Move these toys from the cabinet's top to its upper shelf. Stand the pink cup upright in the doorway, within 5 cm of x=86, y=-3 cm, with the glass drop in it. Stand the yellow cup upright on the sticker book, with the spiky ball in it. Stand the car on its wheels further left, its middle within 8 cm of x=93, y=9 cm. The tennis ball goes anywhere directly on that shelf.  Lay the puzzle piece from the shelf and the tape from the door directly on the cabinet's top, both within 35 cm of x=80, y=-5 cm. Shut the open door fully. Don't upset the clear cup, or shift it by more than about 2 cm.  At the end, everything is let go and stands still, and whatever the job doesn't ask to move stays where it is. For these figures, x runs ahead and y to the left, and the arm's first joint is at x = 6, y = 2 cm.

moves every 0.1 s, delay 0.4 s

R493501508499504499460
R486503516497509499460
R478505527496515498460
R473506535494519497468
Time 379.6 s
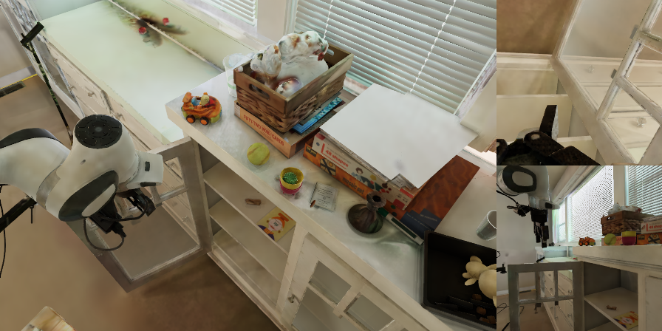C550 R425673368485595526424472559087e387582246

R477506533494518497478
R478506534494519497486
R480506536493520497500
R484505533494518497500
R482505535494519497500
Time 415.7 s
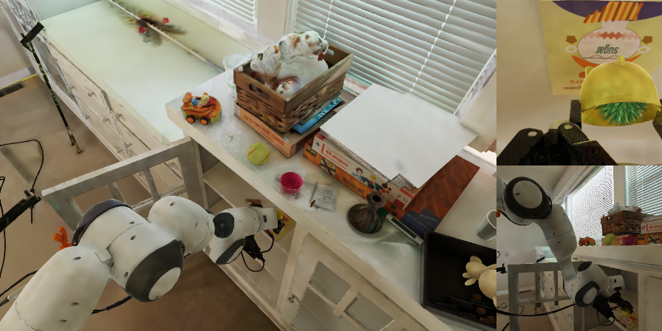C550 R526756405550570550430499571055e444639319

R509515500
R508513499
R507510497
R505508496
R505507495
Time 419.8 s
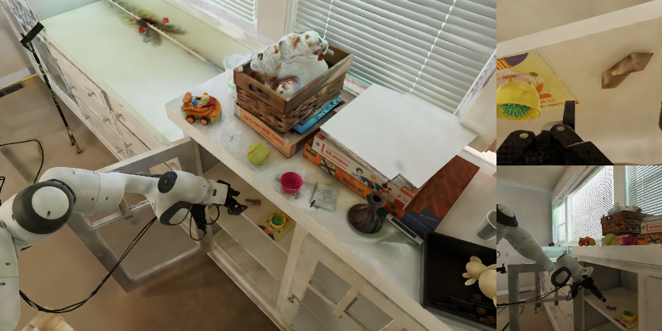C550 R494752419563572527461499592063e381651340

R501499507500506497500e496513499
R502499505500505498500e499508500
R502500504499505498500
R502499503499505499500
R503498502499504499500
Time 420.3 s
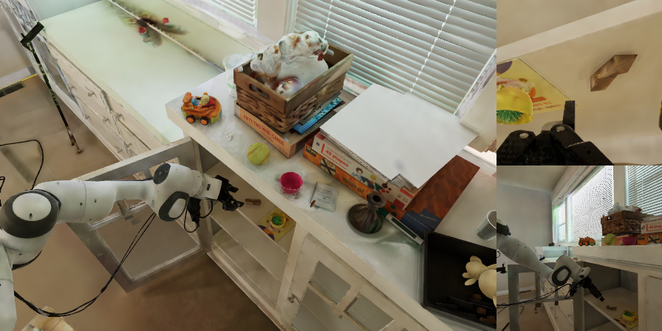C550 R492752423567571523469499595063e373662339

R504499500500503498500
R506499498500503498500
R507499496499503498500e504498501
R507499496e504497501
R507499497
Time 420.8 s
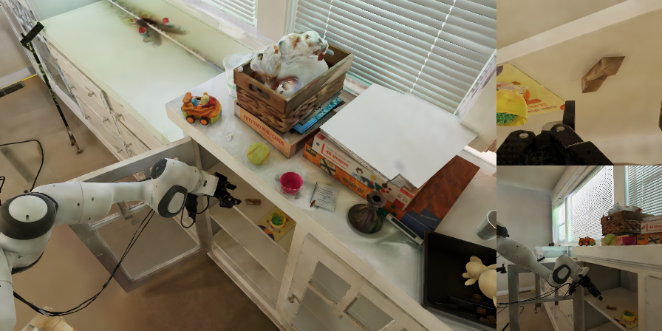C550 R490752425568571521472499596063e371664339

R506499496
R505499497
R503499498
hold
hold
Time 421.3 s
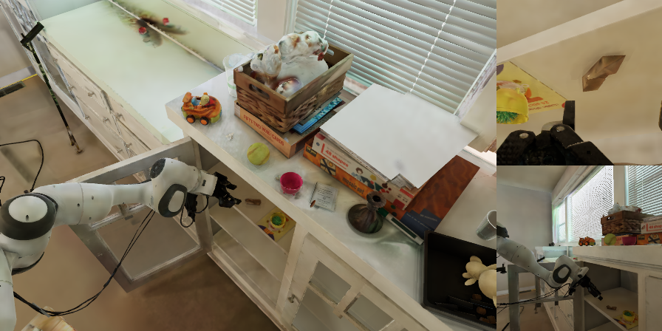C550 R491752425570569519474500597063e371665339

R498500501
R498500501
R498500501
R498500501
R498500501
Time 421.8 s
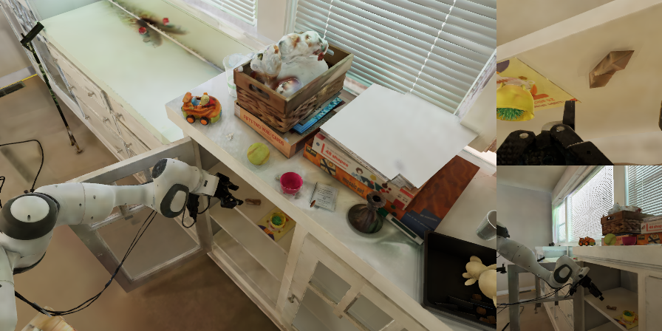C550 R492752424570569518475500597063e372665339

R498501500
R498501500
R499502499
R499502499
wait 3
R511511502
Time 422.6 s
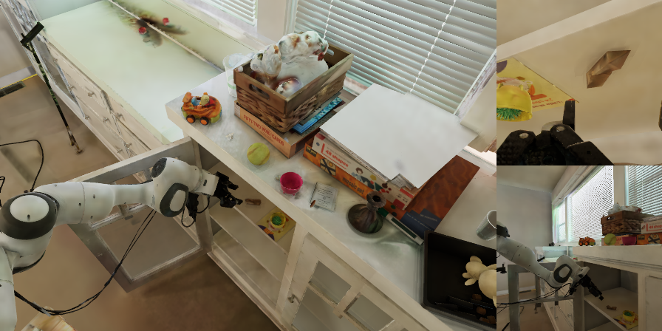C550 R492752425570569518475500597063e372664339

R520522505
R520522506
R527528510e535521505
R529531512e538526504
R524528512
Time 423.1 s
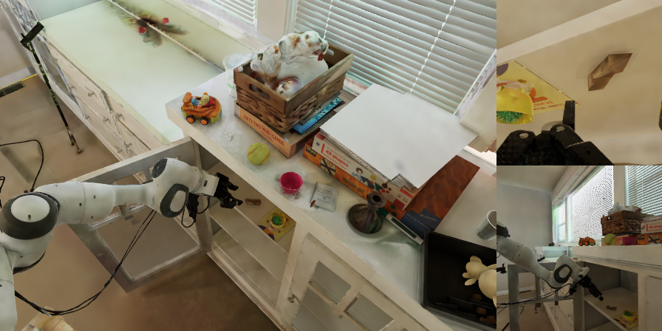C550 R493754424569570518475500597063e374665340

R524527513502498498500
R521526513502498497500
R516524513502498497500
R511520510502498497500
R505516507502498497500e511517498
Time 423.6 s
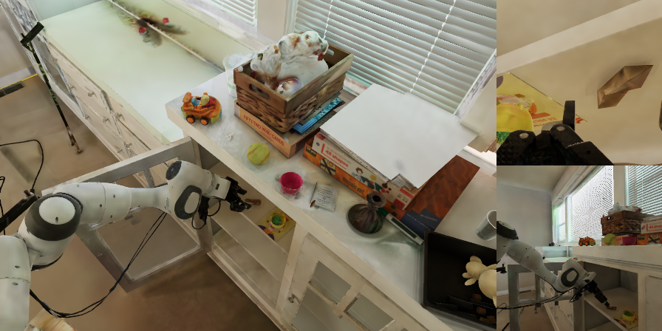C550 R502761425568572516476501597063e384668341

R502513506501498497500
R500511505502498497500
R500510504502499498500
R500509503
R501509502501499498460
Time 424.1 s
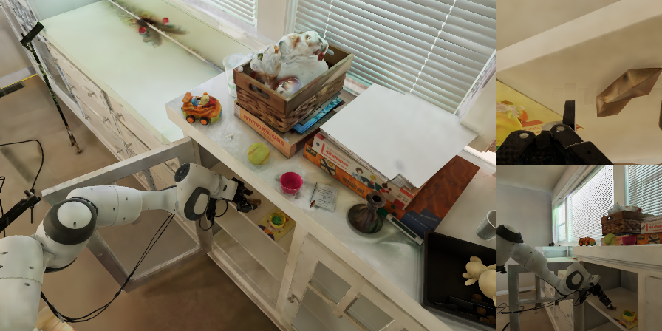C550 R506765427568571517475501597063e390672341

R502507501500499498460
R502505500500499498460
R502501500500500499460
R502498500500500499460
R501497500500500500466
